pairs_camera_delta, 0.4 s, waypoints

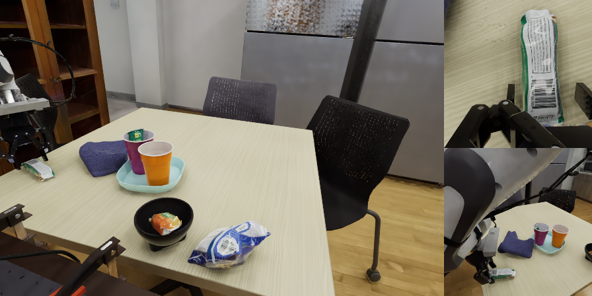R -575 48 772, 27 94 19, -59 32 -75, 69. Camera 421, 5 -90 -43

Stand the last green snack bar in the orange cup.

position x=-1 y=+2 z=+6 rotation rx=+0.2 ry=-1.0 rz=+0.2 grip=-54
